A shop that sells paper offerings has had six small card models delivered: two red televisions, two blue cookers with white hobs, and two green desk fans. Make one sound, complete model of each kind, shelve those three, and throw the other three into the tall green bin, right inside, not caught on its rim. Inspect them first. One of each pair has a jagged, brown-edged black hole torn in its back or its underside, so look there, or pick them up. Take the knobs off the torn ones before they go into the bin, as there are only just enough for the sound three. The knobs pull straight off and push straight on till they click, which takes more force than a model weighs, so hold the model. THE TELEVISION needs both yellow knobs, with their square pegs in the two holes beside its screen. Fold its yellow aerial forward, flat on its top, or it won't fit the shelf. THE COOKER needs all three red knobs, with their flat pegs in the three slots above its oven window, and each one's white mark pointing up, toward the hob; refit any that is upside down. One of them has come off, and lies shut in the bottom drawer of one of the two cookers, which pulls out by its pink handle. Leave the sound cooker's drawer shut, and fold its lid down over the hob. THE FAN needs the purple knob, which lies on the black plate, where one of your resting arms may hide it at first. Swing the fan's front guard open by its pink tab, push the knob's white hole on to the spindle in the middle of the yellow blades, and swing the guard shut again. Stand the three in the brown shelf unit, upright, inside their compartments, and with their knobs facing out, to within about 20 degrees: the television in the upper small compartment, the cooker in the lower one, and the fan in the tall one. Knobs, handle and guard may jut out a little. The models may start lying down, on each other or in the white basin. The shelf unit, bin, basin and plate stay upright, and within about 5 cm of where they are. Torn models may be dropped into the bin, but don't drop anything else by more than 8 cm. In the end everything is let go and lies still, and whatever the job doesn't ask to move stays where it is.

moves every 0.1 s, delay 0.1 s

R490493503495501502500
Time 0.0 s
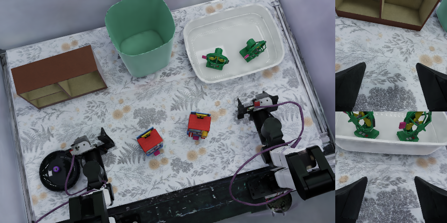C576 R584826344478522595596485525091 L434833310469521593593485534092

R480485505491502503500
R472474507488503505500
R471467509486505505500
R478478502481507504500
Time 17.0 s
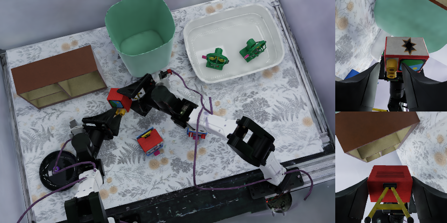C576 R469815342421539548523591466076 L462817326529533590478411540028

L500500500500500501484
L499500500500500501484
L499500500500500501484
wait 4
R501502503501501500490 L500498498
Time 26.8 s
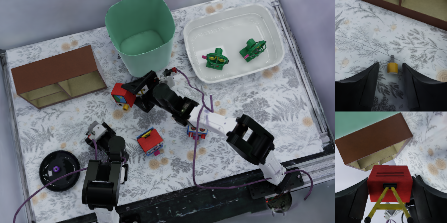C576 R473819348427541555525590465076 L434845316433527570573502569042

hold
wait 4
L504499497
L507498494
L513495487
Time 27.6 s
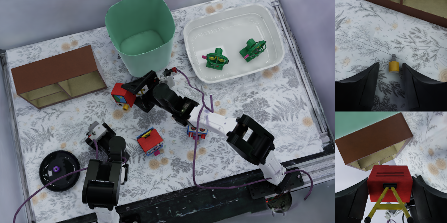C576 R473819348427541555525590465076 L434846316433527569573503569042

L519492482
L513481490503500494507
L505471502507500489507
L496465515510500483506
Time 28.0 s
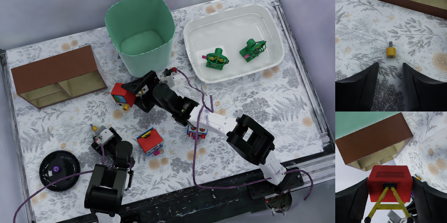C576 R473819348427541555525590465076 L439842312435527571574501567049

L495468522510501479500
L500477528508504475500
L505482531508505473500
L509487529507506471500
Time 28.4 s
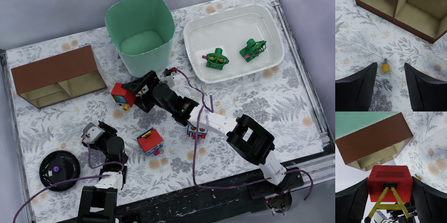C576 R473819348427541555525590465076 L437833317439530573572483567049

L510489528507506470500
L511489525507506469500
L512486525508506469500
L512484522509506469500
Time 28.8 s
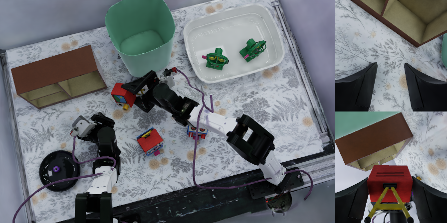C576 R473819348427541555525590465076 L439831324450540576567463564049

L512483521510506469500
L512482518510506468500
L512480517511507468500
L513478514511507468500
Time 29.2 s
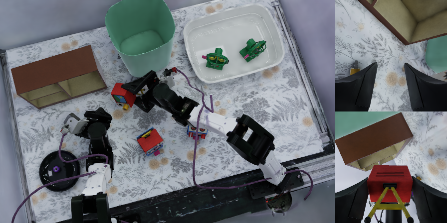C576 R473819348427541555525590465076 L441831328463548580556443560049

L513476513511507469500
L514475509511508469500
L514472507511508469500
L515470503511509469500
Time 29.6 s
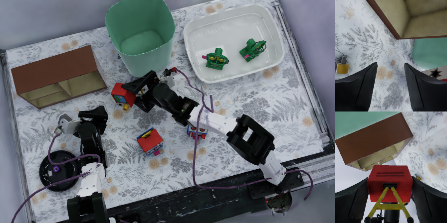C576 R473819348427541555525590465076 L443830329480552583540427556049

L517468500511509469500
L521468497510510469500
L524470493509510469500
L530473489508511469500
